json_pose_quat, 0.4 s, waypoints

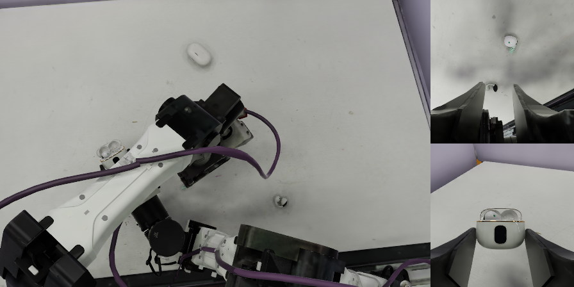R 304 163 119, 87 46 15, 48 -88 -8, 54. L 278 36 88, 4 1 -100, -88 -48 -4, 31. Camera 135 -11 771, 27 -3 -96, -11 -99 0
{"right": {"position": [0.304, 0.163, 0.119], "rotation": [0.213, -0.638, -0.129, -0.729], "gripper": 0.054}, "left": {"position": [0.278, 0.036, 0.088], "rotation": [0.015, -0.859, 0.511, -0.012], "gripper": 0.031}}

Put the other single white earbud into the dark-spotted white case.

{"right": {"position": [0.295, 0.165, 0.090], "rotation": [0.237, -0.650, -0.166, -0.703], "gripper": 0.012}, "left": {"position": [0.273, 0.036, 0.058], "rotation": [0.013, -0.829, 0.559, -0.015], "gripper": 0.032}}
